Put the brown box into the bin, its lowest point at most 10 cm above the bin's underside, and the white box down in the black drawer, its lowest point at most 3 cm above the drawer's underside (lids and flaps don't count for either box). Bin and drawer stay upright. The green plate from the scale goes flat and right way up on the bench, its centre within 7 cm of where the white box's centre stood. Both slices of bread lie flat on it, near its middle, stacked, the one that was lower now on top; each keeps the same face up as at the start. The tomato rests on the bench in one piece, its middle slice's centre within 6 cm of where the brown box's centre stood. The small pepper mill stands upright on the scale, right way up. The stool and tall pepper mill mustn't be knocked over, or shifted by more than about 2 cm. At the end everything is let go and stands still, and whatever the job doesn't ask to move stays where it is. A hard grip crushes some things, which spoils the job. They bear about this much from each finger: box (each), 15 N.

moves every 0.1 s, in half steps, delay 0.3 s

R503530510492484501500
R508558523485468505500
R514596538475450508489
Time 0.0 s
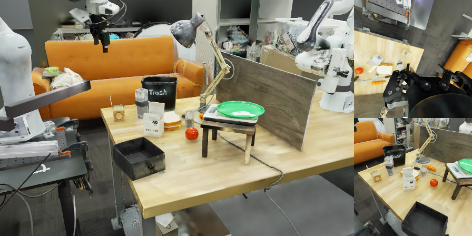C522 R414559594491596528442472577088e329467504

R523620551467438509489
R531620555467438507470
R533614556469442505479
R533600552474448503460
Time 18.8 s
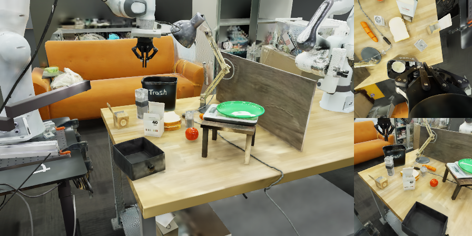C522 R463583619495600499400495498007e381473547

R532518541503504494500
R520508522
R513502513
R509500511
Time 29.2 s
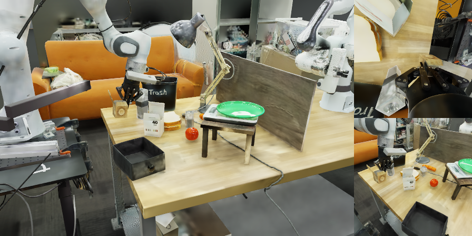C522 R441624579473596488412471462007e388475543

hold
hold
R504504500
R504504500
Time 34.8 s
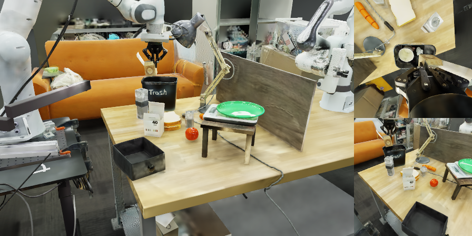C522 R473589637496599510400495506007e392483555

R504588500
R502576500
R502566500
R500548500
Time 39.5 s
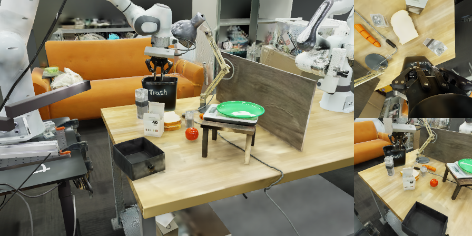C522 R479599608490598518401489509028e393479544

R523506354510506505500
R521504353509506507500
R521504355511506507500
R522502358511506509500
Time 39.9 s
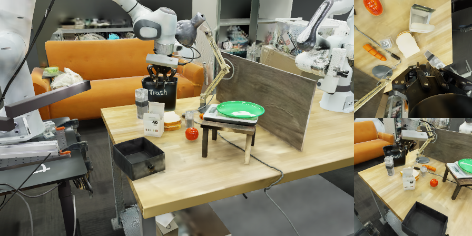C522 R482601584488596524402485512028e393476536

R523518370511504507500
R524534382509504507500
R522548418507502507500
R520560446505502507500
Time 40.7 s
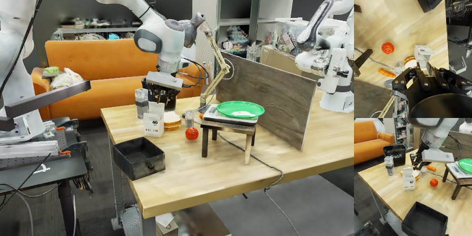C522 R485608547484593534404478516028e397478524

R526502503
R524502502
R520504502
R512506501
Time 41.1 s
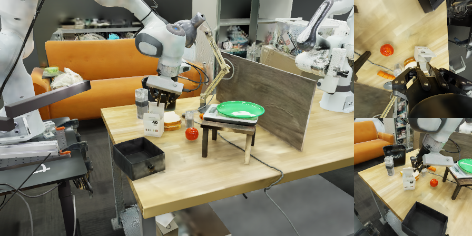C522 R486610546484593534404477516028e399479524

R506506501
hold
hold
R496498500
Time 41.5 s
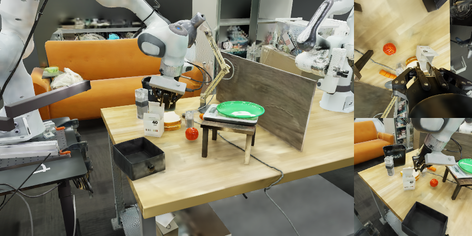C522 R488611546484593534404478515028e401480524

R496496500
R496496500
R496496500
R496496500
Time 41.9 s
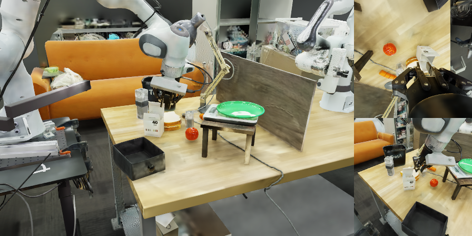C522 R489611547483592534404477515028e402481524

R496496500
R496496500
R496496500
R496496500
R496496500
R496496500
R496498500
R496500500
R496500500
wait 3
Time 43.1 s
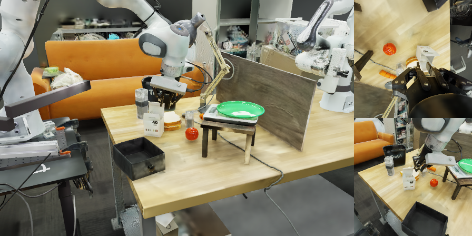C522 R488611547483592534404477516028e401481524

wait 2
R497520506
R495540514
R492560521
R495576526
R499586528
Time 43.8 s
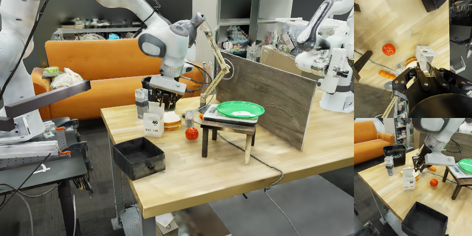C522 R488611547483592534404477516028e401480524

R503590530
R505588529
R508580525501496494500
R508568519501496494500
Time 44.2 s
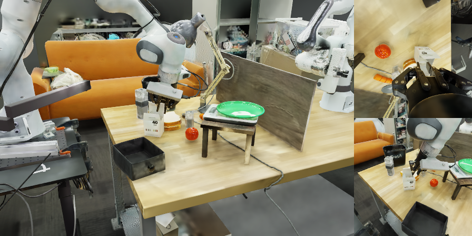C522 R484619550482592534405475517028e403483526

R510558517501496494500
R511548515501496494500
R511542513501496494500
R513538513501496494500
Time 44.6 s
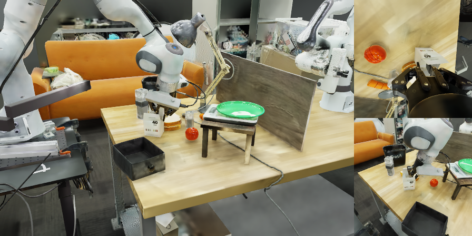C522 R483628553482592533405475517028e407486527

R513536511503498494500
R513536511503498494500
R511536511503496494500
R511536509501496494500
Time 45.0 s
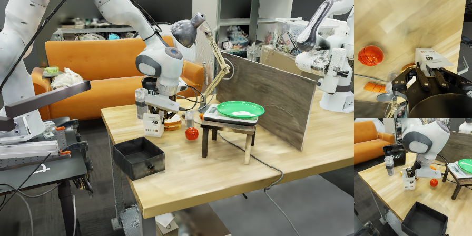C522 R482632555482593533405475517028e409488528

R513530509501496494500
R513526507501496494500
R514520505
R514518505
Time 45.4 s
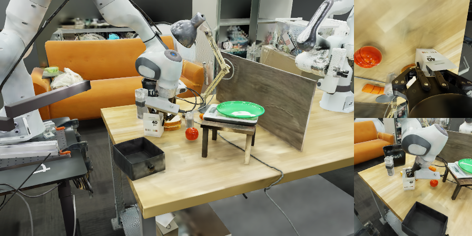C522 R482635555482593533405475517028e410489528

R514518505
R514518505
R512518505502498496483
R510514503502498498483
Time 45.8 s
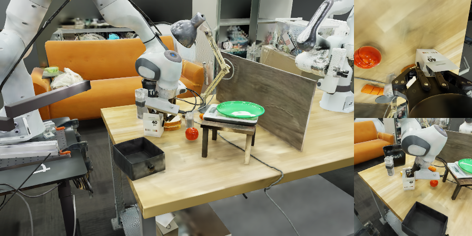C522 R482635556482593533404476517028e410490529

R510508501502500500487
R508502501
hold
hold
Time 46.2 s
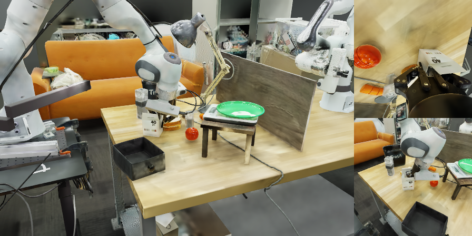C522 R483637556484593533404478516013e411491529

hold
R500496498
R500496498
R498496500
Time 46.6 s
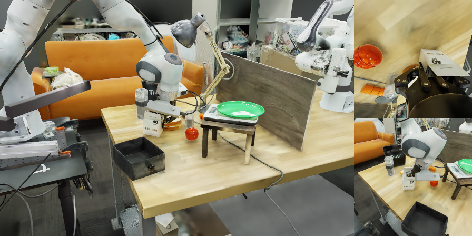C522 R483638556484593533404478516012e412492529

R496496502
R496496502
R496496502
R496496500
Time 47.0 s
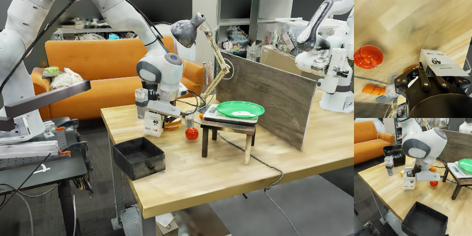C522 R484638556484593534404478516012e412492528

R498496500
hold
hold
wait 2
R497472494500498500500
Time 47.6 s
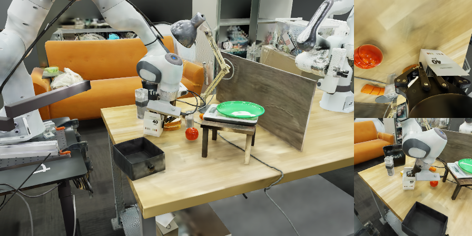C522 R484638556483593534404477516012e412492528

R495444491
R483420452498482498500
R470402415498468496500
R454398377497456494500
R440402355497450492500
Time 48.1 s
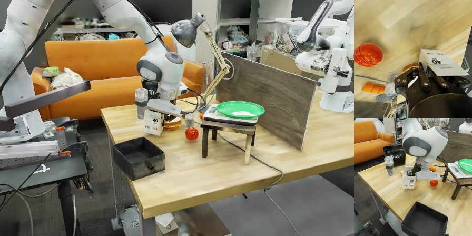C522 R484635556483592535404477514012e411490528

R433416347497444492500
R429432348499440492500
R429456350499438492500
R431474350499438492500
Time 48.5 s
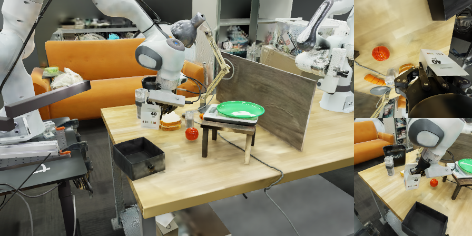C522 R481621540479593531402479495012e404483522

R434490357501440492500
R439496363501442492500
R451502392501450494500
R460504418501460494500
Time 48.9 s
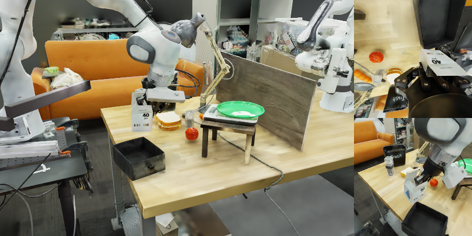C522 R472614516474593525407483466012e397478516

R474500455498474496500
R484498480498484498500
R491496493496488498500
R492496497496492498500
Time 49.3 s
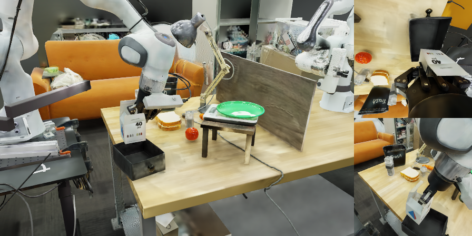C522 R466615500472594521416486448012e396477512

R492496497496492498500
R492496499496494498500
R494496499
R498496500
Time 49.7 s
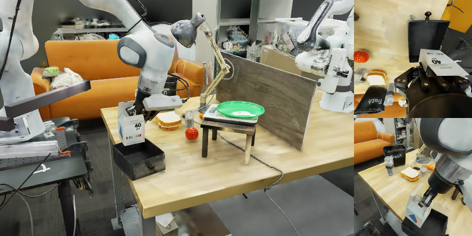C522 R465615498471594520418487444012e395477512

hold
hold
R502504496
R502504496
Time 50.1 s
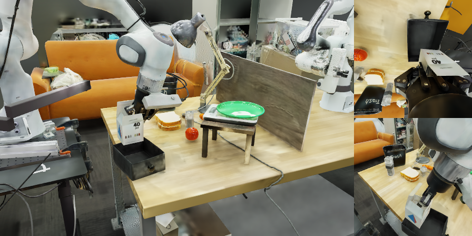C522 R464614498471594518420486442012e394476512

R502504498
hold
hold
hold
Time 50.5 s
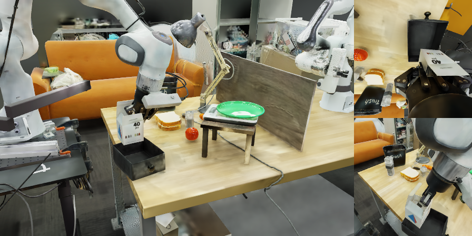C522 R464614498472594517420487442012e394476512

R504526498
R506550497
R506574497
R506584499
R506582503
R508560505
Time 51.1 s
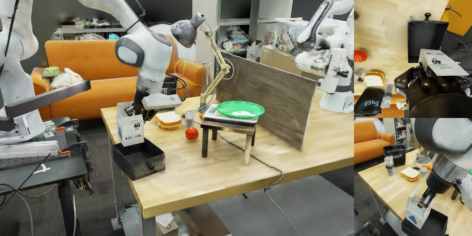C522 R464617497472595517420487442012e395477512

R511548507
R515538510
R517536510e524524478
R517534512506502501500e524524476
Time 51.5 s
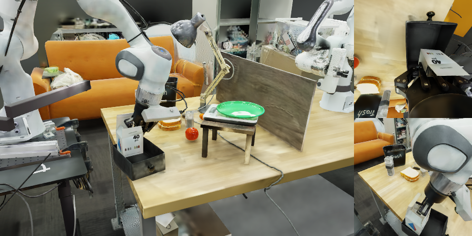C522 R463627496471595515420485442012e400480512

R515530510506502501500
R514528503
R514528499
R514530501
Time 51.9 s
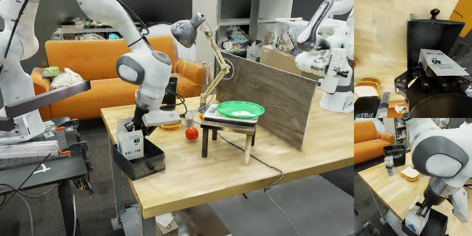C522 R463630497472595515420486441012e402482511

R514530501
R514524503
R512518503
R512514503
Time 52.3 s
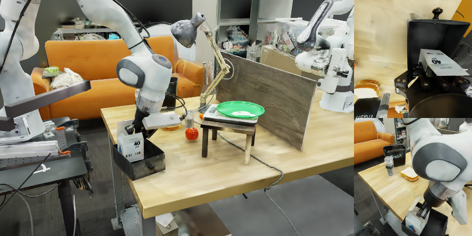C522 R463633497472595516420486441012e404484510

R512512501
R512510501504502500513
R512510501504502500513
R510510501504502500509
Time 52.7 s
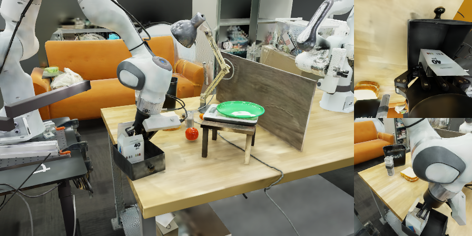C522 R463635497472595516420486441012e405485510

R506508501
R502506502
hold
R500498504
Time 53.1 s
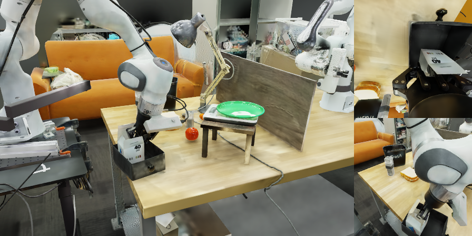C522 R465635497472595517420487442025e405485509

R498496504
R498496502
R496496502
R496496502
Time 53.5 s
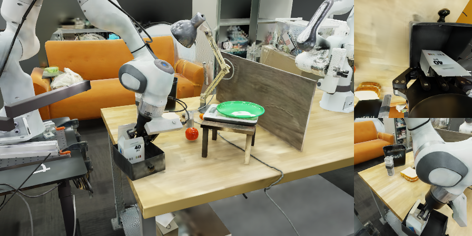C522 R465636497472594518420487442024e406486508

R496496502
R496496502
R496496502
R498496502
R498496500
R498496500
R498496500
R500496500
R500496500
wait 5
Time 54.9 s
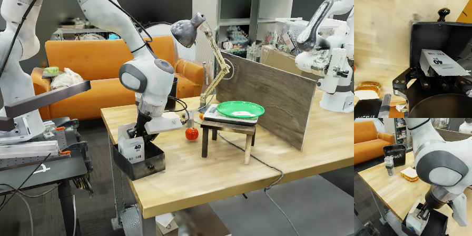C522 R465636497472594518420487442024e406486508

hold
R507472495500500500495
R515442489500500500495
R530398483
R543366476
R554352479499504494500
R564350484499508490500
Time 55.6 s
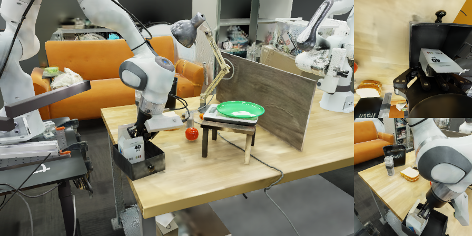C522 R466632497471594518420487442019e404484508

R588382507496524476500
R612412527496540463500
R630448545494550455500
R643472553493556449500
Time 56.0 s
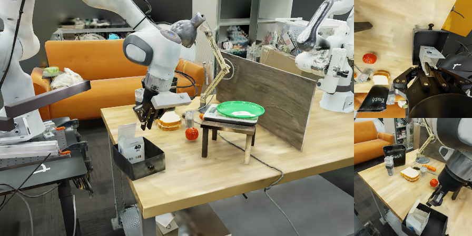C522 R474610494476595520418491443019e397478510

R645486559491558447500
R643488557491560445500
R641486554491562445500
R641484552491562445500
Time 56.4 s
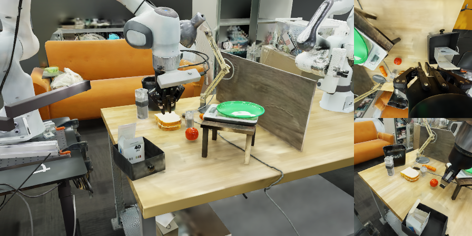C522 R491599499499598521409508460019e392475512

R638488550491560447500
R636496548489558451500
R611504535490548461500
R594508524489538469500
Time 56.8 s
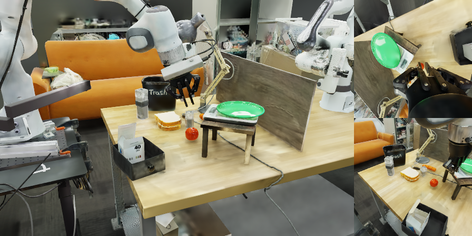C522 R515594509536593510408537490019e394475518

R569510509492524479500
R551510497493514487500
R535508491495508491500
R527508489495504493500
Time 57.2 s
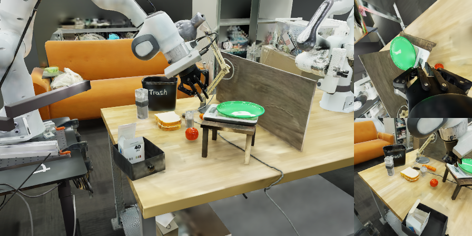C522 R529592516553585497416553509019e399479527

R523508494497502494500
R520510498496502496500
R516512502
R512510501
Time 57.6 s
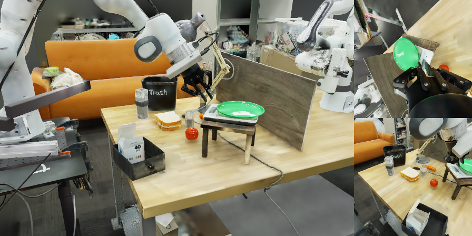C522 R532592515555583493418556512019e402481530

R508506501
hold
hold
R498494500
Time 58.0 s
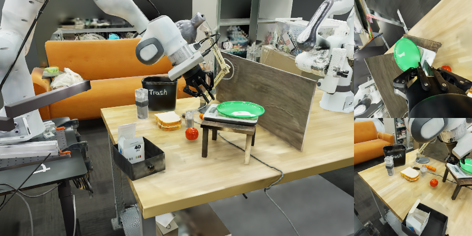C522 R533593515556582492419557512019e403483530

R496496500
R494498501
R494498501
R494498501
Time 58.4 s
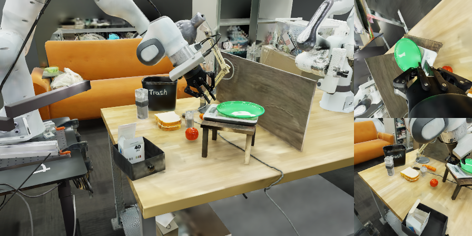C522 R535594515557582491419557512019e404483530

R494498501
R494498501
R494498501
R494498501
R494498501
R494498499
R494498499
R494500499
R496500500
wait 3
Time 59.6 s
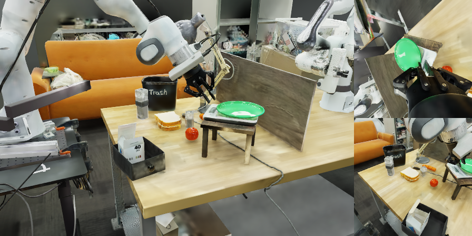C522 R534593515557582491419557512019e404483530

hold
R510516499
R518526498
R524532496
R531538495
R537538496
R539534494
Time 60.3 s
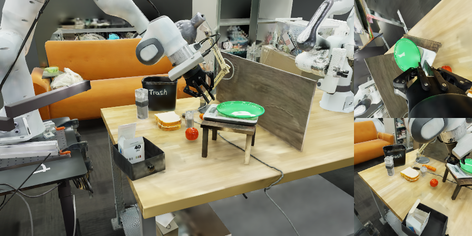C522 R534594515556582492419557512019e404483530

R539532496
R539528496
R538528498
R536528498
